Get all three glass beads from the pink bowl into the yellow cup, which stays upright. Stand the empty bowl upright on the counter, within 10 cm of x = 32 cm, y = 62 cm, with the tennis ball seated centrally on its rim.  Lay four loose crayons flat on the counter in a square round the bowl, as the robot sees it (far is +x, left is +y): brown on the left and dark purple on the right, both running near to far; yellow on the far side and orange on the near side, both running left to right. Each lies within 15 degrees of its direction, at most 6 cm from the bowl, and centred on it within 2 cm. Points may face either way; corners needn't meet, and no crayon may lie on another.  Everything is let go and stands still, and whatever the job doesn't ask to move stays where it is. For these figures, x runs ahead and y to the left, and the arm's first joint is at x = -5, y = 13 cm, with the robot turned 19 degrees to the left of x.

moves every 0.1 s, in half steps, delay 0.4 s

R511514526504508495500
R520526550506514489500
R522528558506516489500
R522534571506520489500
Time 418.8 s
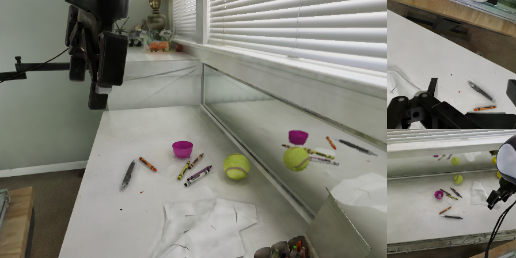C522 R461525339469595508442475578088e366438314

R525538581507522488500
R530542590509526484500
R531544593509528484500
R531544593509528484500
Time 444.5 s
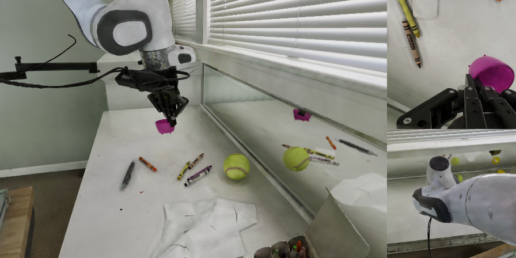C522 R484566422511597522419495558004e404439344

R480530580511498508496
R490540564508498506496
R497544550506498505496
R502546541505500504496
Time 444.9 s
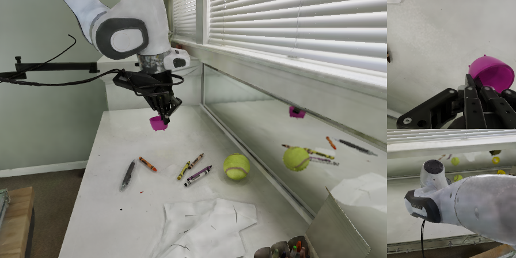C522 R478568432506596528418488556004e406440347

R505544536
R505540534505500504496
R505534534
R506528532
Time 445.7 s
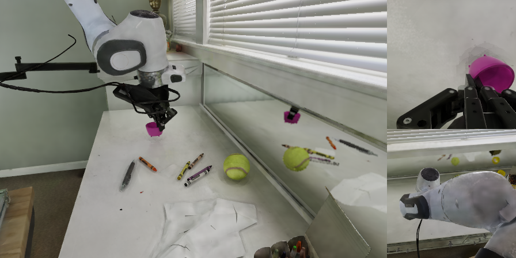C522 R475577440502595533418483555004e413444352

R507516525
R508512523
R508510523
R507508520
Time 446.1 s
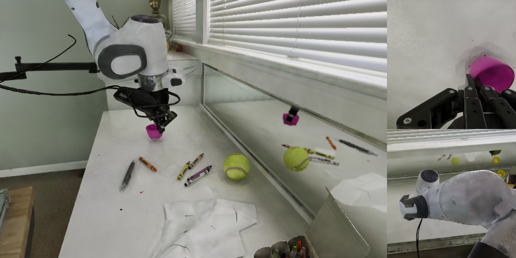C522 R474580440502594533418483555004e414445354

R506508519
R505508514
R505506506
R503502500
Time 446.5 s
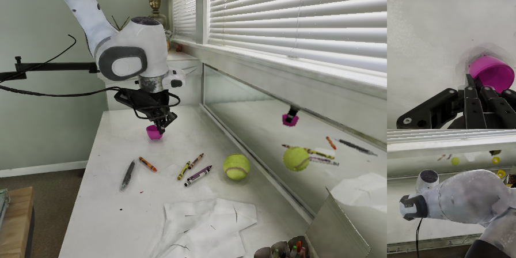C522 R475580442502594533418483554004e415446354

R501500496
R499500494
R499500494
R499500494
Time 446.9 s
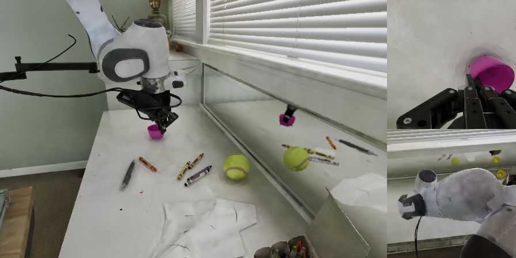C522 R475581444502594534418482554004e417447356

R499500494
R499500494
R496500495
R496500495
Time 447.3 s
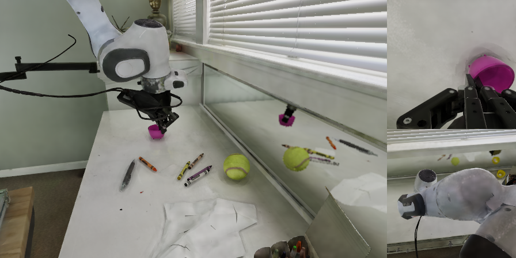C522 R476581444502594534418482555004e417447356

R496500495
R496500495500500500520
R495500496500500500520
R495500496500500500519
R497498500500500500509
R500494503
R500494503
R500494503
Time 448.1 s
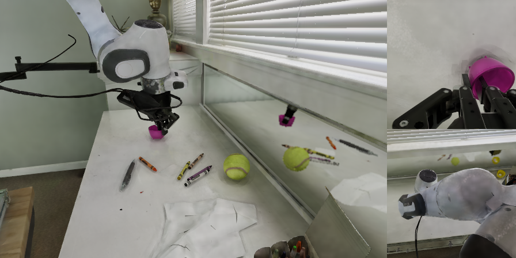C522 R475582443502594533418482555024e417447356

R500494503
R500494503
R500496503
R500496503
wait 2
R503468490497498500500
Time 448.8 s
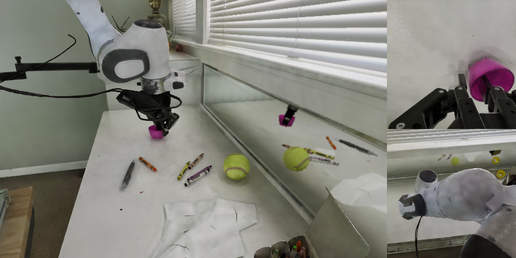C522 R475581443502594533418482555024e416447356

R507438478494498501500
R521426455489496502500
R534426433482494501500
R548434419479492502500
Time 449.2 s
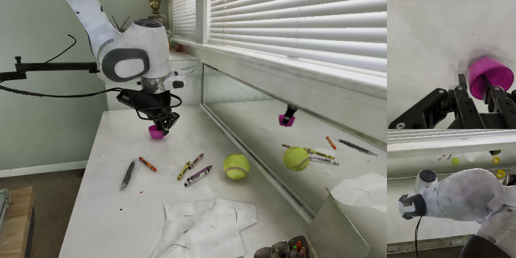C522 R476581443502594534418482555024e415446355

R540458433482494501500
R544472431480494503500
R548482429479492502500
R554482421476490502500
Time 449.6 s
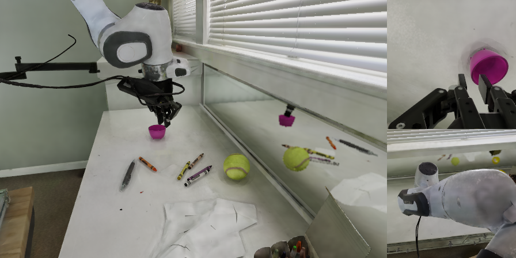C522 R479570437502596529417485554024e411443351

R548486436482492501500
R551484431482492501500
R554482428479490502500
R557482420477488501500
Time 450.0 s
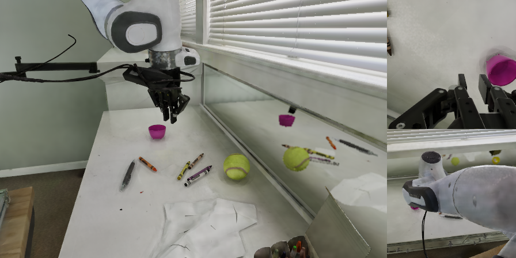C522 R485566428501598522416489553024e409441347

R550484433480488500500
R546486437483488500500
R541488445484488501500
R535490449484488501500
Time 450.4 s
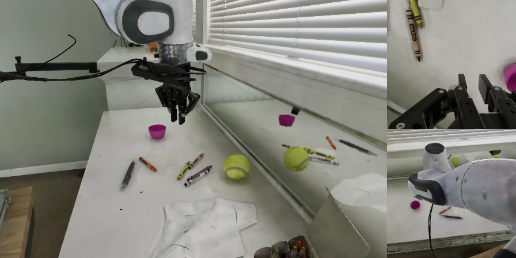C522 R491563419500599514415493552024e410441346

R535492453484490501500
R531494458487490500500
R527496463489490502500
R525498466489492502500
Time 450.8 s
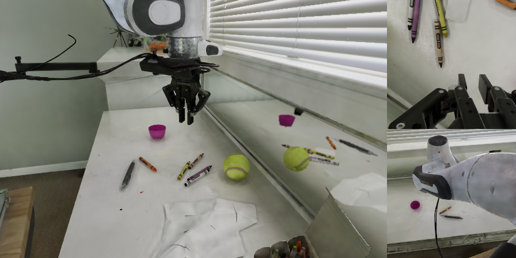C522 R497561412500600508414496550024e410441345

R525500466489492502500
R525500469489492502500
R525500469489492502500
R523502472492492501500
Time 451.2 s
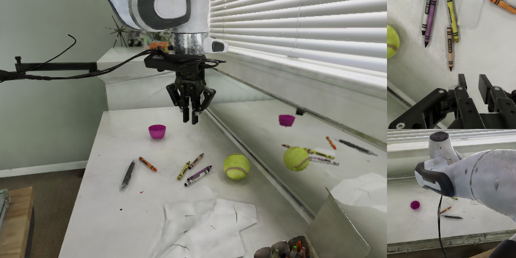C522 R499559409500600505413498549024e411441344

R519504477492492501500
R517506480492492501500
R515506484493492502500
R514506485493494502500
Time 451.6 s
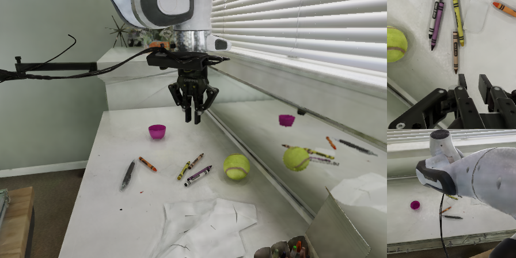C522 R501558406501600503413499549024e411441344

R514506485493494502500
R514508488494494501500
R510508493
R507506498
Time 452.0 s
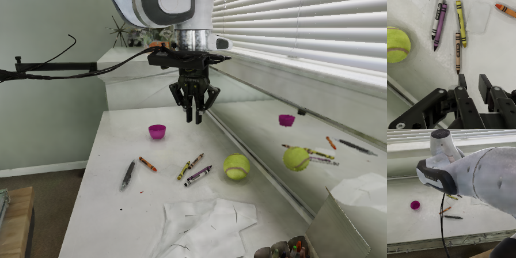C522 R501558405500600502412499548024e411441344

R503504500
hold
hold
hold
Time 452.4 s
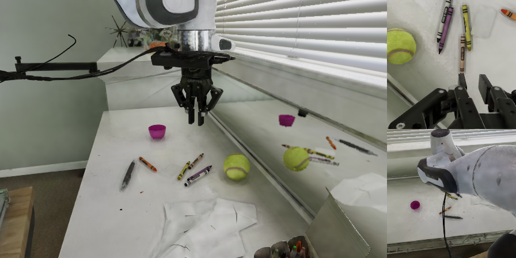C522 R503559404500600500411500546024e412442344

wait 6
R497526500
R497554500
R497584500
R500602503
R504604505
R506578505
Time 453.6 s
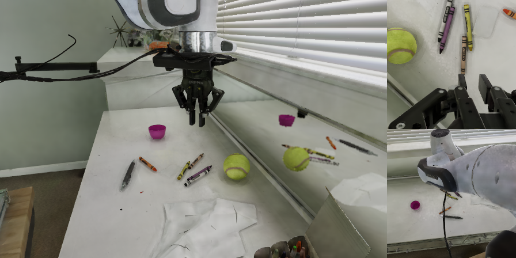C522 R503560404499600499411500545024e414443345

R506564505
R506552505
R506546505
R505544504
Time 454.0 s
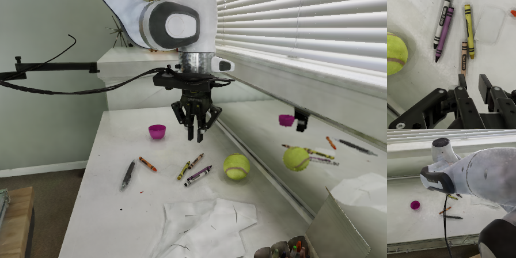C522 R502573403498600499410499545024e418445347

R505540504
R503536502
R503532502
R503528502
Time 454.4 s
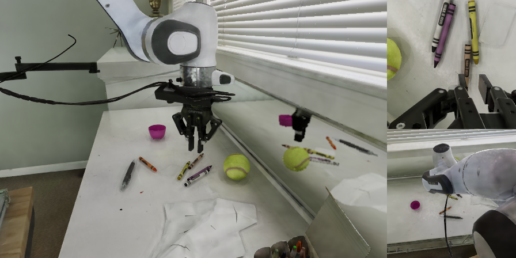C522 R502579404498600499410499544024e422447349

R502526504
R502528504
R502524504
R502520504
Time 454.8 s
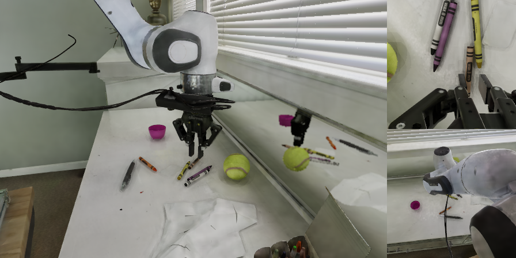C522 R502583403498600499410499544024e423449350

R502514504
R502510504
R500508503
R499506502
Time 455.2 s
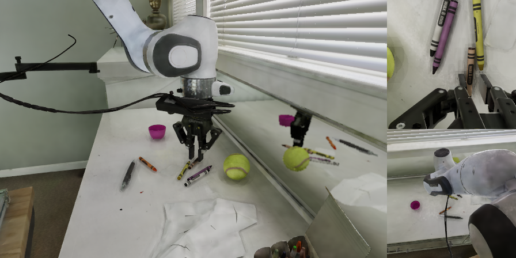C522 R502585403498600499410499544024e424449351

hold
hold
hold
hold
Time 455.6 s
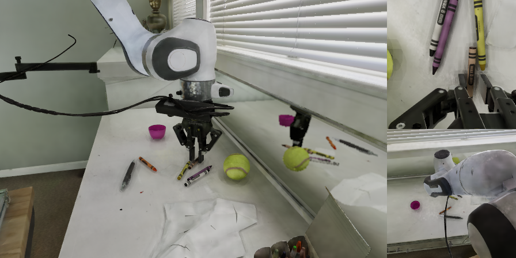C522 R503586404500600500411500545024e425450351

hold
R500498500500498500476
R500498500500498500476
R500498500500498500479
R500498500500498500489
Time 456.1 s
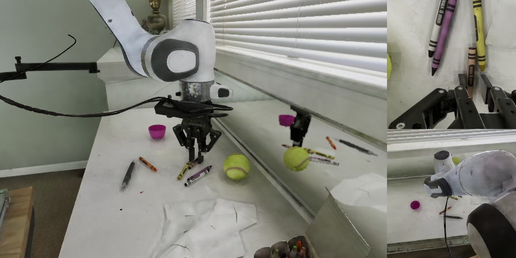C522 R503586404500600500411500546024e425450351

R500498500500498500492
R500500500500498500492
R500474500500500500492
R500450500
